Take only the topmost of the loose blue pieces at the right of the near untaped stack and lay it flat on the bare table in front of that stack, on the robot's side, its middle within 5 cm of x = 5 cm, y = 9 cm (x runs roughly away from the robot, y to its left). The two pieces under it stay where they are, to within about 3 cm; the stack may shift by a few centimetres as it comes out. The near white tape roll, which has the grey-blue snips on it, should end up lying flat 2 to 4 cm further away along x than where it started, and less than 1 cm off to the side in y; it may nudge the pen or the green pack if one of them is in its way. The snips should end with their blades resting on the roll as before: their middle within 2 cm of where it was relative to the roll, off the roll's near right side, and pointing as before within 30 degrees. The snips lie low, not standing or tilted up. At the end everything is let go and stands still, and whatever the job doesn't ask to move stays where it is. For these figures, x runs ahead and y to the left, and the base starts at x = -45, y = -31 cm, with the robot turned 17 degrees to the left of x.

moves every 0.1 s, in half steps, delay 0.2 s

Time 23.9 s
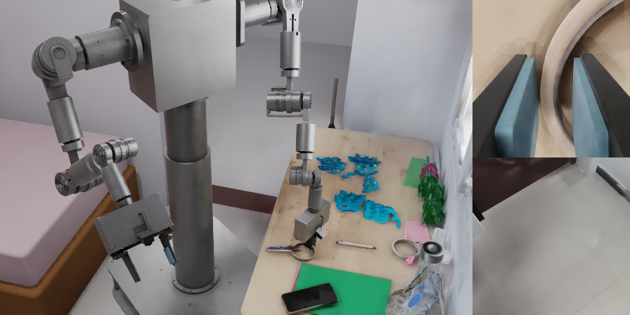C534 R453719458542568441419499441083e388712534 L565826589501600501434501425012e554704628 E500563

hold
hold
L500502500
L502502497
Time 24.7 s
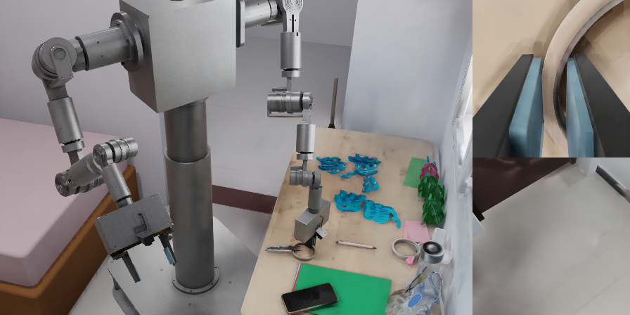C534 R453719458542568441419499441083e389713534 L564826589500600501434501425008e554704627 E500563

L509502491
L507502493
L509502491
L510502492
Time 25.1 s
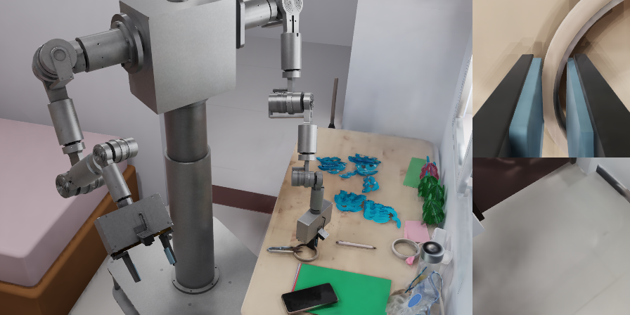C534 R453719458542568441419499441083e389713533 L566826587500600500434500425008e555704626 E500563

L509502491
L509500491
L509502494
L507502493
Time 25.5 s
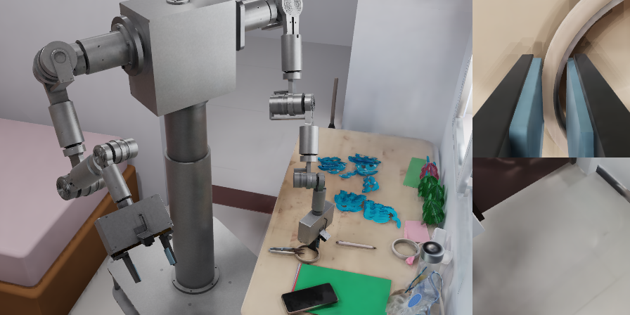C534 R453719458542568441419499441083e390715532 L567826586500600500434500425008e556705625 E500563

L506502495
L506500495
L505502496
L504502498
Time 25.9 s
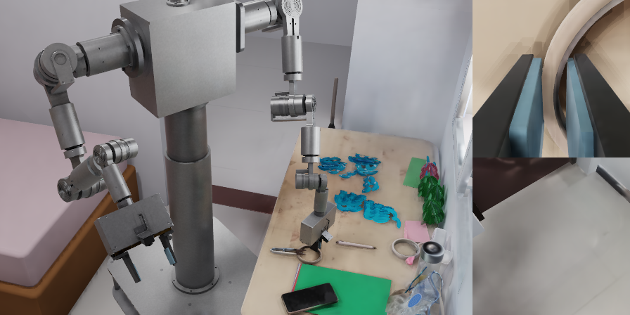C534 R453719458542568441419499441083e390715531 L569826585500600500434500425008e557705625 E500563

L503502500502500501512
L501502498502500501512
L500502497500500500506
hold
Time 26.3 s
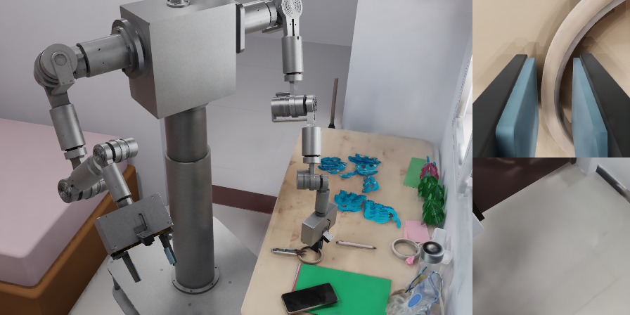C534 R453719458542568441419499441083e391716531 L569826584500600501434501425015e557705624 E500563

hold
hold
L500486500
L501470498
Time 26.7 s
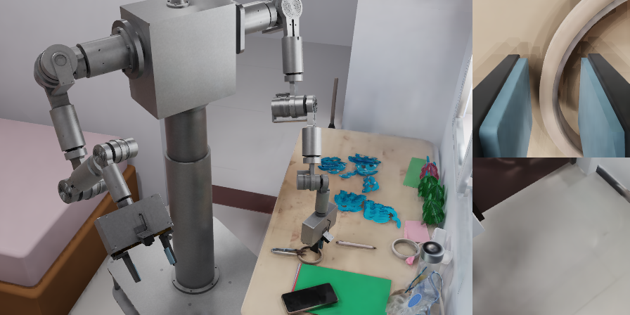C534 R453719458542568441419499441083e390716531 L569826584500600501434501425018e557705624 E500563

L500450500500500500540
L500438500500500500540
R500504500e501506498 L500434500498500499540e571568625
R501510498e502514497 L488424496499500502531e595614679
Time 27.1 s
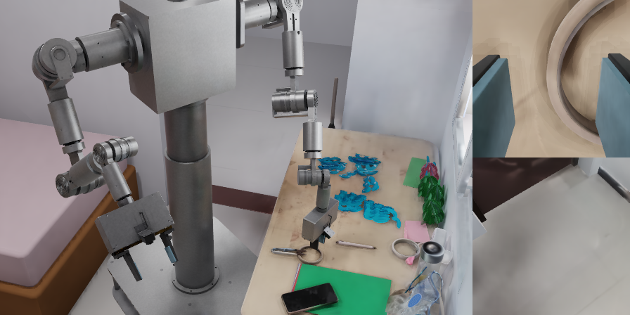C534 R454718459543568441420499441083e389713533 L571820585500600501434501425042e558701625 E500563

R500510500e502516494 L484442523500504500515e583612668
R501510498 L483452535e553570617
R500506500 L489468526e527532563
L496496509
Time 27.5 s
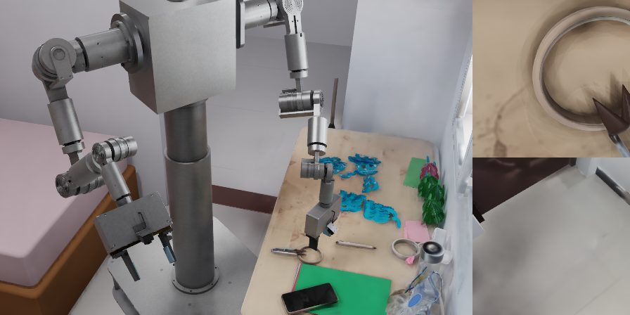C534 R453718458543568440419499441083e389713533 L570811581500600500435500424080e565706634 E500563

hold
hold
hold
hold
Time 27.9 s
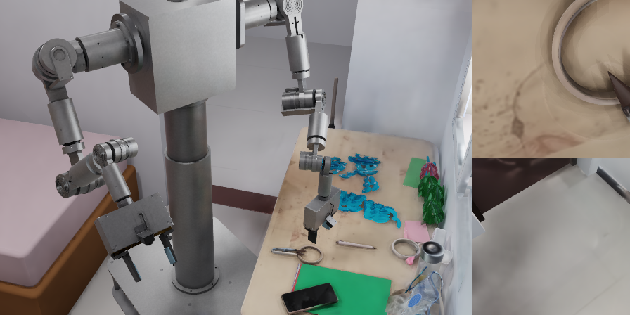C534 R453719458543568441420499441083e389713533 L570809584501600501434501425080e567709642 E500563

L503502502e500502503
L509506511500494503500e502506511
L520512524499488504500e500512524
L531514536498484506500e499518536
L542518551498480506500e500520546
L553520564499476504500e498520552
L563522578499474504500e496520555
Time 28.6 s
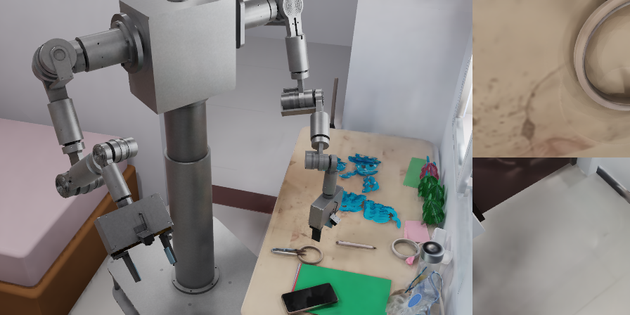C534 R453719458543568441419499441083e389713533 L576811591496600499443497418080e567712648 E500563

L569520590500472503500e493518559
L574518600503470500500e492516560
L575516606502472497500e490514559
L570512610502474497500e489512558
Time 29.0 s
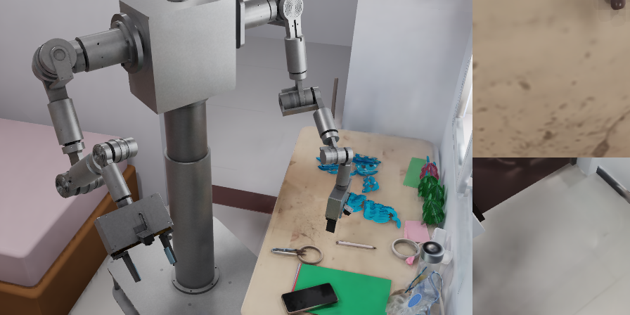C534 R453719458543568441419499441083e389713533 L589815606495600498459496409080e566715659 E500563

L562508607503478495500e489510551
L552504593503482495500e490506542
L537502572502486497500e491504530
L524500543502492497500e495504518
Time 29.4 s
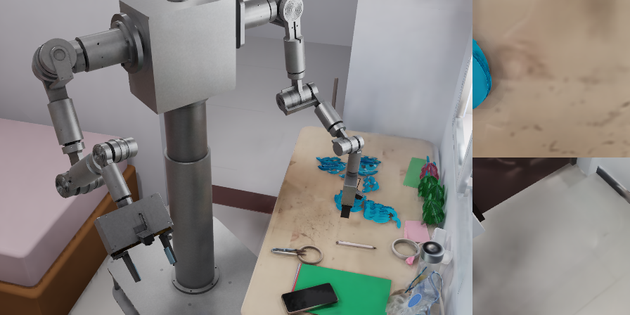C534 R453719458543568441419499441083e389713533 L603816628498600499475499403080e564717669 E500563

L507502517e498502506
hold
hold
hold
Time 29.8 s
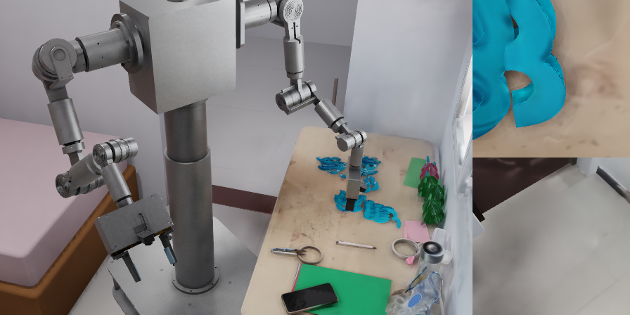C534 R453719458543568441420499441083e389713533 L607816636500600500480500402080e563718673 E500563

hold
L503504502500498500460
L505510506500496500460
L504512508500496500460
L504512505500498500460
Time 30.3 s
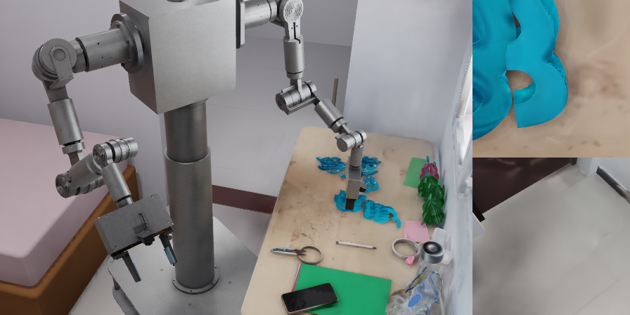C534 R453719458543568441420499441083e389713533 L607817636500600501481501402058e563718673 E500563

L503510502500498500467
L502510501500498500484
L502510501
L500510503
